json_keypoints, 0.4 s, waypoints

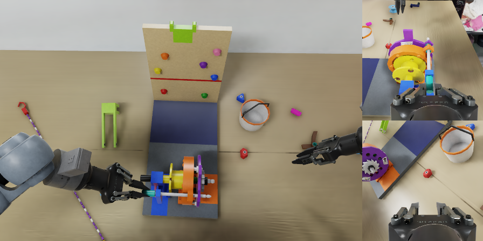R 431 -322 113, 2 61 -79, 65 -61 -45, 35. L 326 88 159, -5 -70 -71, -100 5 3, 15. Camera 152 1 913, 45 0 -90, 0 -100 0
{"right": {"points": [428.7, -395.9, 208.0, 413.5, -305.4, 125.9, 449.5, -339.0, 100.8]}, "left": {"points": [332.2, 172.8, 243.8, 308.8, 89.3, 159.1, 343.5, 87.7, 158.2]}}

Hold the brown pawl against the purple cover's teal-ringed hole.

{"right": {"points": [492.8, -458.3, 198.4, 484.0, -416.2, 82.9, 525.0, -453.8, 79.5]}, "left": {"points": [331.8, 172.6, 243.8, 315.9, 88.8, 158.8, 335.8, 87.9, 158.3]}}
